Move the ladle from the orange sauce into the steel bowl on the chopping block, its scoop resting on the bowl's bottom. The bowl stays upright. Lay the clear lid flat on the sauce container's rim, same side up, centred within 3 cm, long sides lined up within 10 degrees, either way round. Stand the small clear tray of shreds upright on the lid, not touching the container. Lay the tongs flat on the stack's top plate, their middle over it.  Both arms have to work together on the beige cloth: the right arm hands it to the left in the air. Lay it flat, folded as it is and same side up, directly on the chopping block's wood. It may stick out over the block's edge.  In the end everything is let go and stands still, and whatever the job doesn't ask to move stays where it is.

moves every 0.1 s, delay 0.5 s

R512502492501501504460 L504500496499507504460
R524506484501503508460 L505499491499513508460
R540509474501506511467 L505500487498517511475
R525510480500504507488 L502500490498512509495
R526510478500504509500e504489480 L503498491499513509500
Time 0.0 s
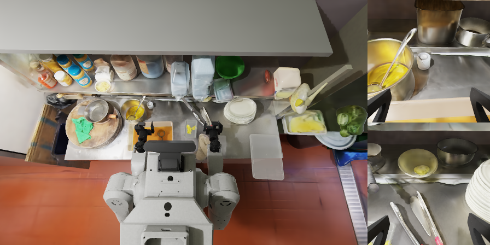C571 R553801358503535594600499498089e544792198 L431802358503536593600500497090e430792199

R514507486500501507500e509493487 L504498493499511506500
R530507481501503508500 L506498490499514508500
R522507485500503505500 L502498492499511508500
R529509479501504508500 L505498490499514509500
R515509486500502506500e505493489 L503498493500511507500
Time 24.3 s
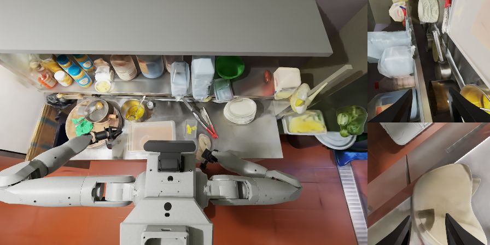C571 R543843299482598512420478555039e637744240 L395780335590525536477597490041e328686246

hold
hold
hold
R501504501
R502507502
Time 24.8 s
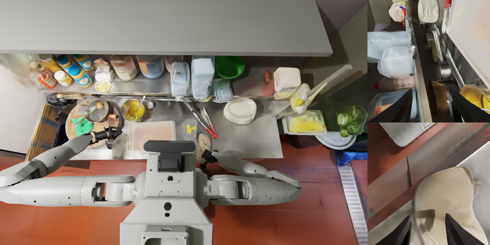C571 R543843299482598512420478555039e636745240 L395780335590525536477597490041e328686246

R503510503
R503512503
R502510502
R500508501
R499506501
R499506500
R499506499
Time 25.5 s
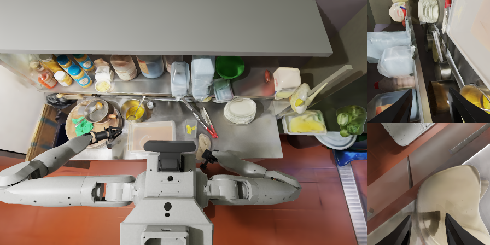C571 R545847300483598511420479556039e636746240 L395780335590525536477597490041e328686246

R499505499
R500504498
R500503498
R500503498
R501503498
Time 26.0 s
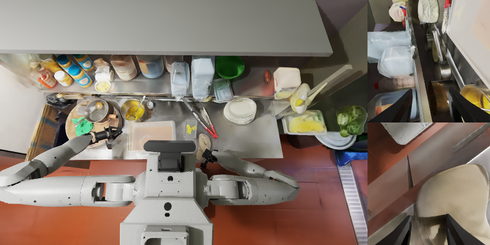C571 R545850301482598512420479556039e635748240 L395780335590525536477597490041e328686246

R501503498
R501502498
R501502498
R501502498
R501502498
R500501498499500500462
R500500498499500500462
R502501497499500499477
R501500500500500499484
R500500500500500500484
R500500499500500500484
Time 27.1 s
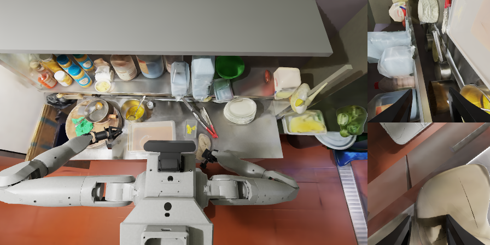C571 R544850302481597513420477555025e635748240 L395780335590525536477597490041e328686246

hold
R501488501 L514499501500501500500
R501476502 L528499501500502500500
R504459506 L549498502501504499500
R503448510 L561495504501505498500
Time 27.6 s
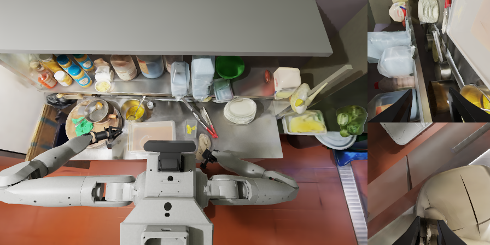C571 R545850301482598512420478555018e635747240 L395780335590525536477597490041e328687246

R505442515 L566495505501505497500
R505440516 L567496503501504497500
R503443521502496501490 L565496503501504498500
R502445528503493502490 L565495503501505497500
R501449538503491502490 L563494505501505497500
R501453542503490502490 L561495504501504497500
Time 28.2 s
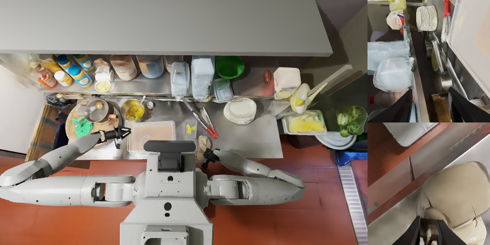C571 R546834301483598510419480556018e640738242 L417781335592526529475596491041e328696248

R499470530504494502490 L541494502501503497500
R497472529504494503490 L538494503501502498500
R497483516501495502490 L525497504
R498474527502493502490 L535495505501502499500
R498480522503496502490 L529495502
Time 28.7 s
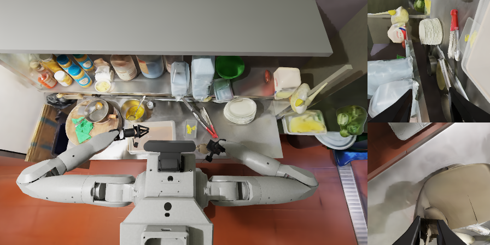C571 R549809313480598508414479546018e644726247 L447782336594525521476597493041e330716252

R497472529503494503490 L536495503501503498500e516539508
R497481519502496502490 L530496501500502498500e515533506
R496473527503494503490 L538497502500502498500
R497480520502496502490 L532500499
R498471529503494503490e494513512 L539497500500503498500
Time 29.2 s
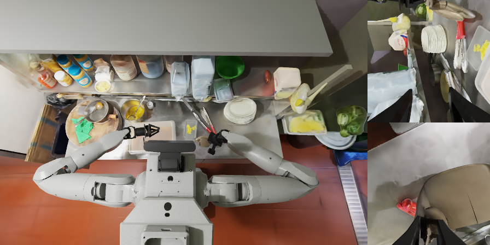C571 R549799323477597508410475537018e644725252 L462781337595525518476597494041e335732256

R497480520502495502490 L530495503501502498500
R495474526502494504490 L536494505501503498500
R496485514500495502490 L530496503
R496478521503495503490 L537498504500502499500
R497484515503497502490 L531497503
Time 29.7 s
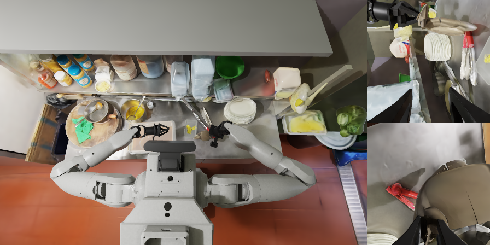C571 R549790332474596506408474527017e643728256 L478781336596524514476597494041e343748261

R498480519502496502490 L537497505501502499500
R498486513501497501490 L530496503
R496489510 L536498505500502499500e532528514
R497494503 L529497503e526523510
R497495501 L538499503500503499500
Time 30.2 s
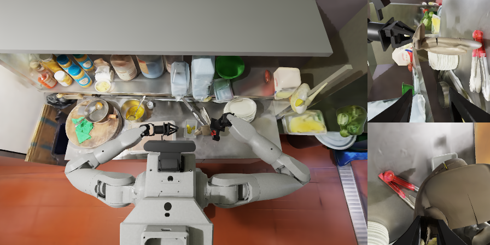C571 R548783340471596505406470519017e640732260 L494780337597523510477597496041e353760268

R498496501 L530497502
R498496501 L530496503501502499500
R498497501 L532497503500502499500
R499497501 L521500503
Re502496500 L510497502
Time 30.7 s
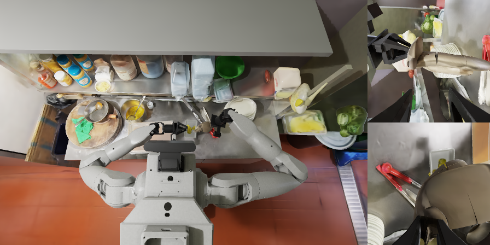C571 R549780344471596504406470517017e639734263 L509779338597522506478598497041e366771274

hold
L498500502
hold
R499502499
hold
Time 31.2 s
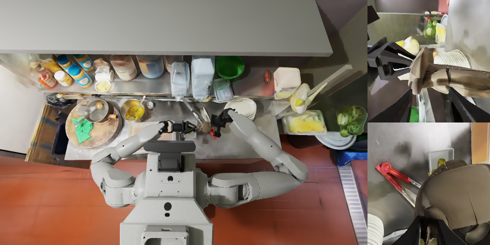C571 R548779344470595505406470517017e640734263 L522779338598521502479598498041e376777279

L500500500500500500519
L500501500500500500519
L500500500500500500510
hold
hold
hold
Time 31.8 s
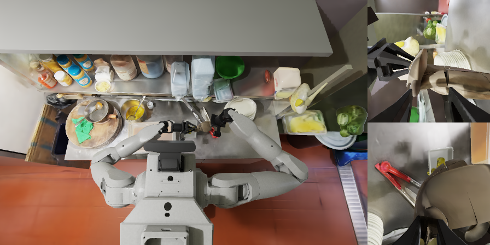C571 R548779344470595505406470517017e640733263 L521779338598521503479598498049e376777280

L506499500500502500500
L513497501500505500500
L521495502501508500500
L528493501500509500500
L525493501500508500500
L521492501500507499500
R498499498 L512493501500503498500
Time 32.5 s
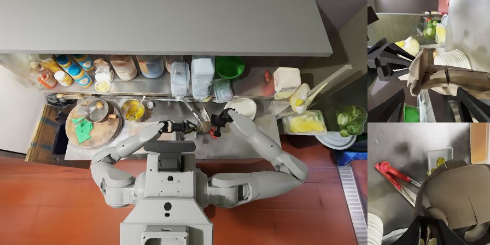C571 R548779344470595505406470517017e640733263 L522779339598521501479598499059e378777282

R496499497 L507494501
R496500497 L503496501
R496500497 L503496500
R497500498 L503496500
R497500498 L503496501
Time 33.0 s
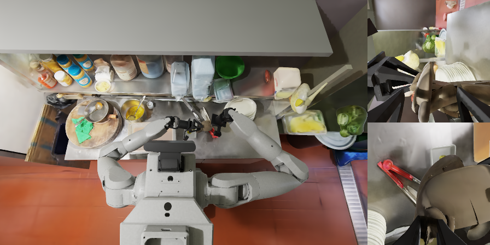C571 R550779345472596506406471518017e640733263 L531778339597523488477597502059e385779289

R498500498 L502497500
R498500498 L502497500
L501498501
L501498501
L501498501
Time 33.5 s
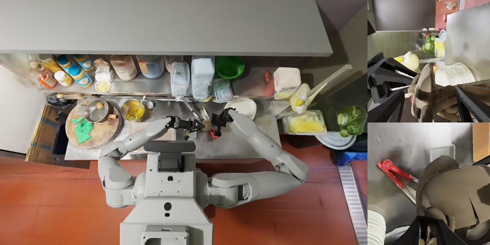C571 R550779345472596506406471518017e640732263 L532778338597523488477597502059e386779290

L501498501500500500460
L501498501500500500460
L501496501500500499460
L500496503501500499474
L500498503501500500487
L500499502500500500488
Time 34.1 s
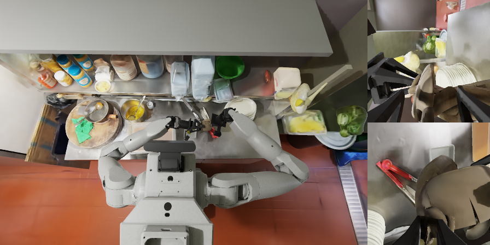C571 R549779345471596506406471517017e640732263 L532778338597523488477597501046e386779290

L500499502500499500488
L500499502
L499500502
L499500503
L499500503
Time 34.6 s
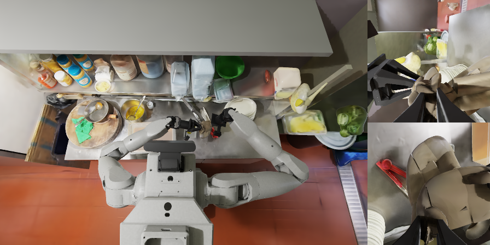C571 R549779345471596506406471517017e640732263 L532777338597521487479598501013e386779290

L499501503
L499501503
L499501503
L499500502
R499501499500500501530 L500500502
R499500499500500501530 L499501503
R498500499500500501525 L499501502
R503503500500500498506 L499499500500500500490
R509503504501501496500 L499501499500501501491
R507501504 L499502499500501501491
R505500503
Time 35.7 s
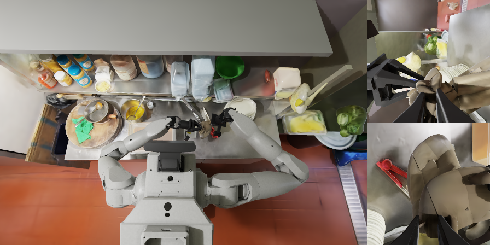C571 R548778345469595506407468517040e640732263 L532778338597522488478598501010e387779290

R503500502
R502500501
R508492501
R514484500
R521477501500504501500 L489496498498496502491
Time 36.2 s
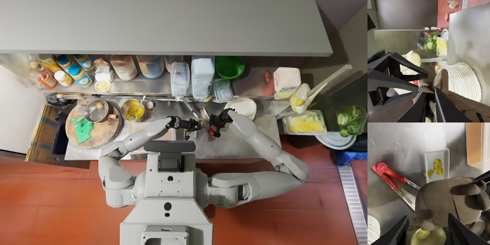C571 R547778343469595505407468516045e640732263 L533777339597521489479598501010e387779290

R524476501499508503500 L478492496496492503491
R522487500497514505500 L463487495495487502491
R519499499496520506500 L453492495494484503491
R515510497495523507500 L447498493494482503491
R513514497494524508500 L447501493495482503491
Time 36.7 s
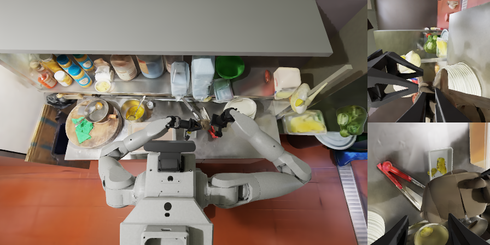C571 R552774344469595506407469518045e642726260 L532777338597523489477597500010e383778288

R509511497496514505500 L464503494496488502491
R509511498496515505500 L464504495497489501491
R503506499498511504500 L476500498498491499491
R508510497496515505500 L466500498498488500491
R505506498498510503500 L473504497498491501491
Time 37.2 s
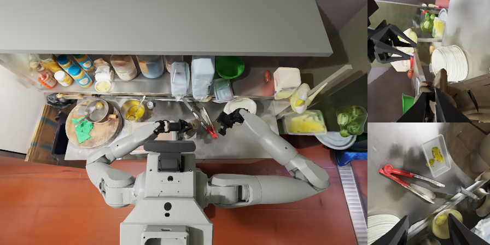C571 R559772344460590513423459549045e647710253 L511770338595526515476596486010e368771277

R507510497496516505500 L466503495498489500491
R505506499498511504500 L474503497498491500491
R507510498497516506500 L466501498498488500491
R505506499498511504500 L474504497498491501491
R507511498496516505500 L467502496498489501491e480473476
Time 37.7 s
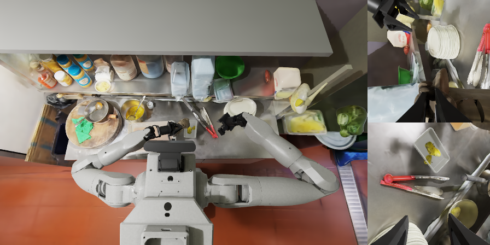C571 R562776344455588519441456567045e648701250 L496771338591528531478595479010e354762265

R503507499497511504500 L475503497498492501491e486480482
R505512499496517506500 L467501497498488500491e481469480
R503508499497512505500 L474505495497491501491
R504517499496516506500 L468507495497489501491
R501512500497511505500 L478502499498492500491
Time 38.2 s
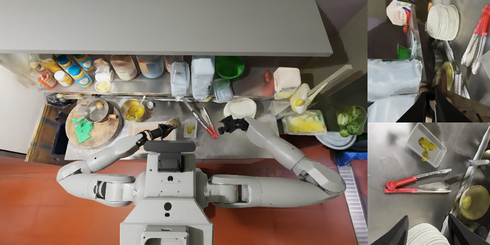C571 R564780345453584527463454581045e649695247 L482771338585529545481595474009e344750255

R502519501495517506500 L469502497498490501491
R498528502494523509500 L460503497497487501491
R495538503493527512500 L453502496498484501491
R493542500491525512500 L452506495497484503491e483434500
R492540503492524511500 L452505496497484502491e487434505
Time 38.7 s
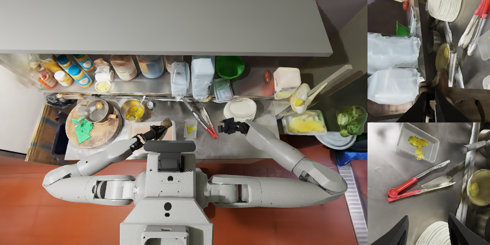C571 R566785345453581534489456589045e648696247 L468770339575529559488594469009e336737249

R493537504493523510500 L453504496497484502491e490435509
R493536504494523511500 L452500500498484502491e494436512
R493537501493523511500 L453497501499485502491e497439513
R493538501492523510500 L452505494496484502491e500442512
R492537501493522510500 L448507493495483502491e502445510
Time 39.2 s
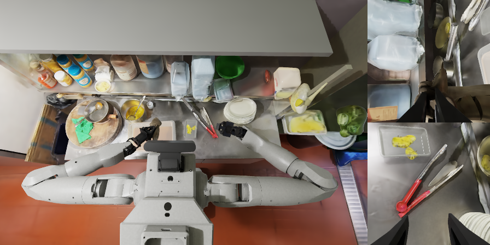C571 R565802347456578544534469589045e648707247 L450771338561531573496593464009e330715248

R492537502493522510500e486545492 L449503496497483503491e503451507
R493534501493520509500e486542490 L452498500499484503491
R494532500494519509500e486538491 L455497500499485502491
R494522496496511506500 L452499498498485501491
R495509495498503502500 L449501498498484501491
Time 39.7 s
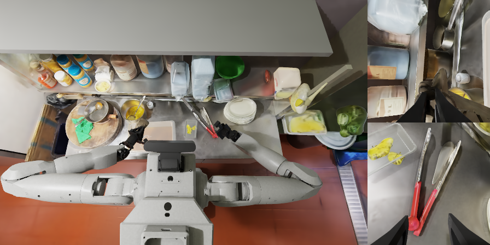C571 R563819350462576553572487568045e644725247 L429772338539535585507591460009e328691252

L444501499499484501491e504478486
R502497503 L440504498499484501491e504482482
R501497503 L432505498499482500491
R501497503 L429504499499482501491
R501498502 L431503499500484502491
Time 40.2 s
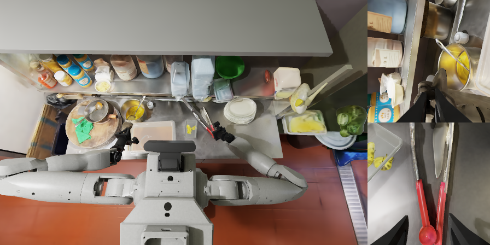C571 R561831349467577555586501551045e640739245 L404772336512539591517590459009e330674252

L434506496499484501491e502493480
L433508494498483500491e501498477
L429507497499482500491e501500478
L425505498500481500491
L430505498499483501491
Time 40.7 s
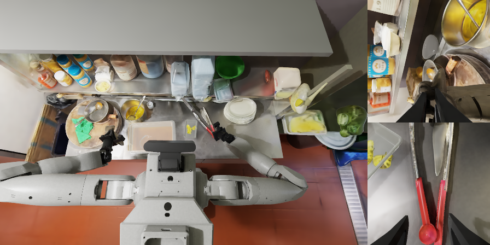C571 R562831350467577555586500550045e640738244 L373776335486542590528588463009e332666245

L449505497499488500491
L461504497499490500491e499505490
L479501499500495501491e499506491
L492499502
L499499503
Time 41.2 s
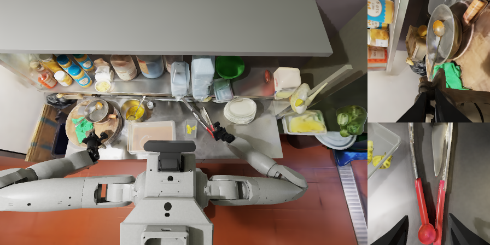C571 R562831350467577555586500550045e640738245 L339781331460545579539587470009e333664238

hold
hold
hold
hold
hold
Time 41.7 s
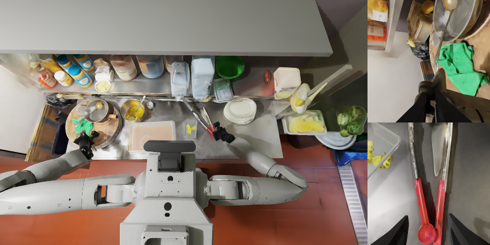C571 R562831350467577555586500550045e640738245 L329782330453546575541587473009e333665236

hold
hold
hold
hold
hold
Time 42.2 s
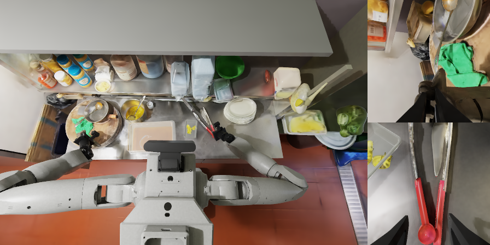C571 R562831350467577555586500550045e640738245 L330782330453546576541587473009e332665236

hold
hold
hold
hold
hold
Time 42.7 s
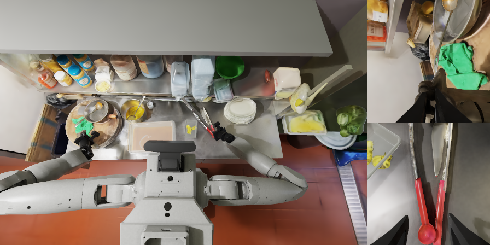C571 R562831350467577555586500550045e640738245 L330782330453546576541587473009e332665236

hold
hold
hold
hold
hold
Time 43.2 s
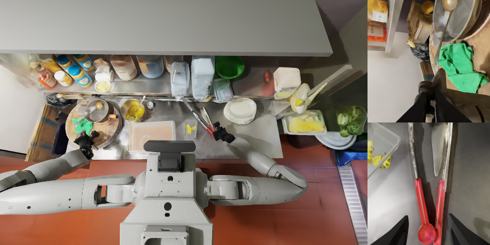C571 R562831350467577555586500550045e640738245 L330782330453546576541587473009e332665236

hold
hold
hold
hold
hold
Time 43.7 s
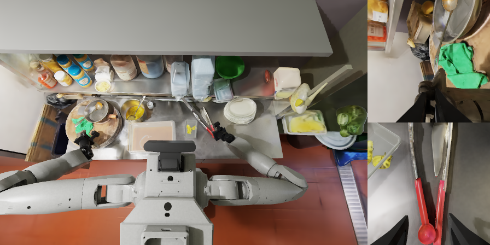C571 R562831350467577555586500550045e640738245 L330782330453546576541587473009e332665236

hold
hold
hold
hold
hold
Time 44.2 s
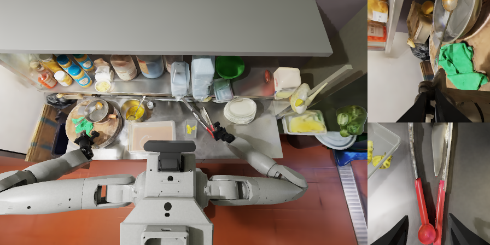C571 R562831350467577555586500550045e640738245 L330782330453546576541587473009e332665236

hold
hold
hold
hold
hold
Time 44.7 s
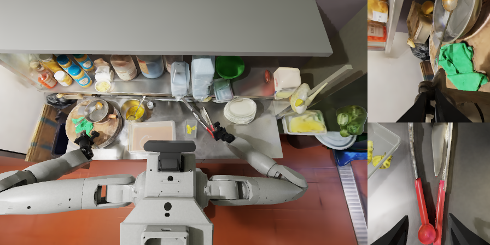C571 R562831350467577555586500550045e639739245 L330782330453546576541587473009e332665236

hold
R498505504500500500537 L494501503
R497510507500500500537 L488502506
R494516511500500501524 L478503510
R492521513500500501505 L473503513
R491524514 L472504514
R490524514 L474505515e497513498
R491521513 L489513514499500499491e495519500
R492520512 L502516516499500499491
R492517510 L521525514497501499491
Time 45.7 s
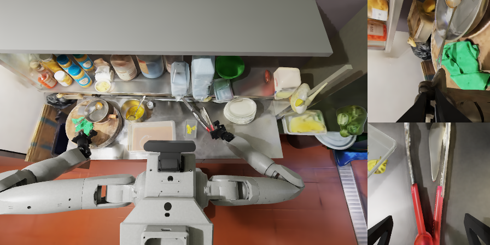C571 R561835354468576556587500549081e636744246 L322783334453546575541587472009e332667236

R493516508 L533531513496501498491
R494513506 L538534512495501497491
R495511505 L540535512495502497491
R496506502 L539534512496502498491
R497502500 L539535511496501498491
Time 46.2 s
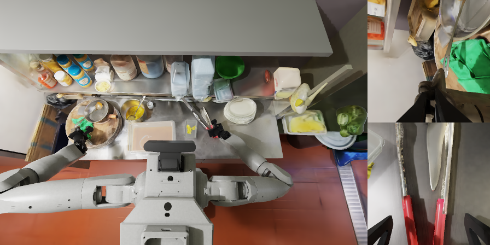C571 R558845361468576557587501549081e630755249 L318788341453547575540587471009e330676238

R498501498 L539535511495501498491
R498501498 L538534512496501498491
R498501498 L536533513496501498491
R499501499 L537534512495501498491
L538533512496501498491
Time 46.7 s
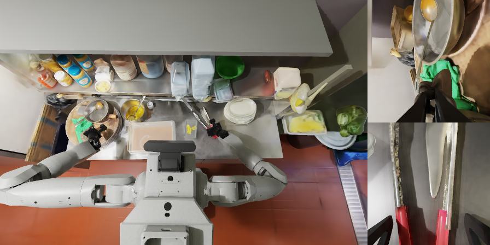C571 R557849363467576557587501549081e627759250 L336803347455553572541584464009e328693244

L538531514496501498491
L532527512497501497491
L527523509497500497491
L515513504
L506508500
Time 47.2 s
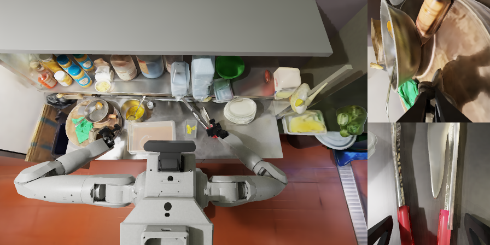C571 R556849363467576556587501549081e627759250 L353819353457559569541580457009e330714250

L502504498
L501504498
L500504498
L501504498
L500503497
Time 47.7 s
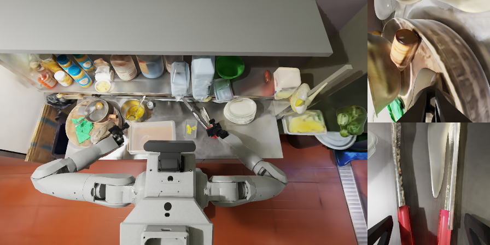C571 R556849363467576556587501550081e627759250 L363826357458561568541579455009e333726254

L500503497
L500503498
L500502499
hold
hold
hold
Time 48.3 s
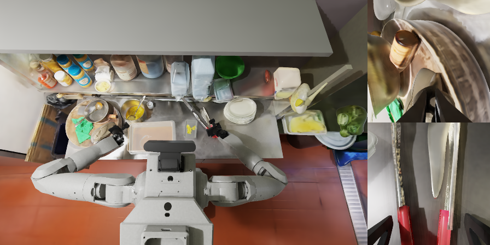C571 R556849363467576556587501550081e627759250 L363826357458561567542579455009e333726254

R500500500500501500460 L503498499498501499491
R500500500500501499460 L507496498495502499491
R500501499500501500460 L511493497493502498491
R501501499499501500460 L514491497492502498491
R501501500500500500460 L512489500494502498491
R500500500500500499460 L510488502496502499491
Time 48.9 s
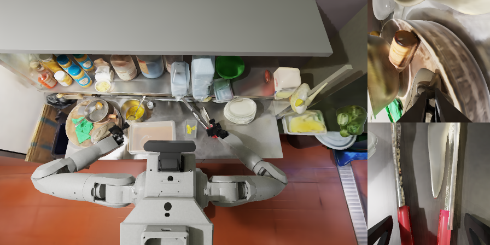C571 R556849363467576556587501550068e627759250 L364826357459562567542578454009e333726254

L505490503
L502492504
L500494504
L500494504
L500494504
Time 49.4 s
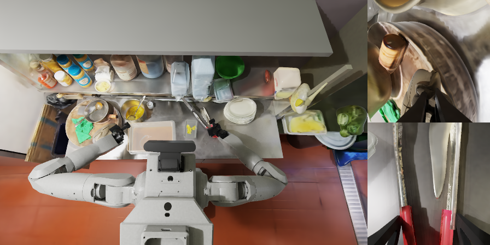C571 R556849363467576556587501549063e627759250 L368825355464573558545568442009e332723254

L500494504
L501496503
L500498501
hold
hold
